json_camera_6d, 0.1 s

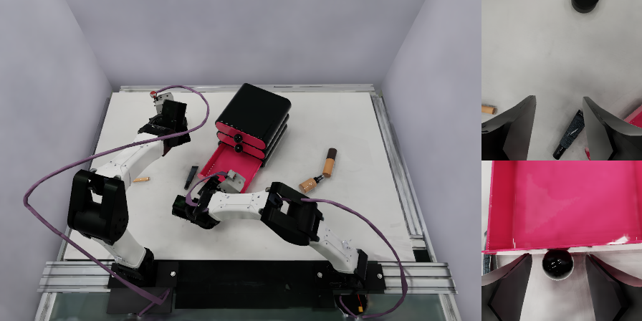R -74 98 1015, 24 -49 84, 80 60 12, 54. L -226 -76 1002, -23 -23 95, 94 -28 16, 51. Camera 959, -2 -51 -86
{"right": {"position": [-0.074, 0.098, 1.015], "rotation": [0.556, -0.639, -0.531, 0.795, 0.595, 0.115], "gripper": 0.054}, "left": {"position": [-0.226, -0.076, 1.002], "rotation": [-0.231, -0.931, -0.281, 0.945, -0.284, 0.165], "gripper": 0.051}}

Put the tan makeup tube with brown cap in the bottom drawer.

{"right": {"position": [-0.074, 0.097, 1.010], "rotation": [0.552, -0.638, -0.537, 0.797, 0.593, 0.115], "gripper": 0.054}, "left": {"position": [-0.226, -0.076, 1.002], "rotation": [-0.231, -0.932, -0.279, 0.945, -0.283, 0.165], "gripper": 0.052}}
